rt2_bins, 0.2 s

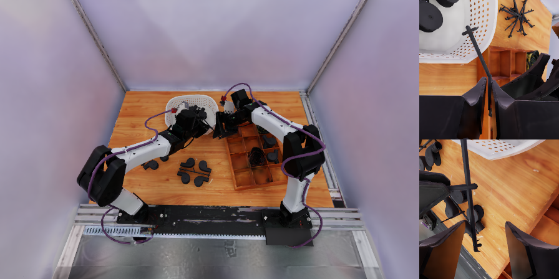R 346 -21 121, 10 67 -73, 40 -71 -59, 53. L 373 38 153, 79 -35 -49, 10 -72 68, 3. Camera -110 -2 853, 51 3 -86, 2 -100 -2

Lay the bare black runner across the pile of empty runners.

0 128 128 129 129 127 128 100 128 128 128 128 128 128 255
